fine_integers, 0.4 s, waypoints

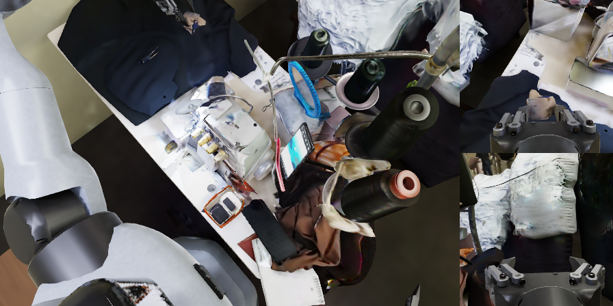R 413 -319 241, 91 29 -29, 30 -96 -3, 90. L 492 542 206, 22 -47 -86, -90 -43 0, 41. Camera 138 -16 973, 22 25 -94, 75 -67 0
41322,-31872,24061,-23527,-3303,-17344,8980,49191,54237,20628,23522,-14803,6550,4143

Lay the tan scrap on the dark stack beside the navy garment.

41322,-31872,24061,-23527,-3303,-17344,8980,53952,63559,11506,27057,-9500,7536,0
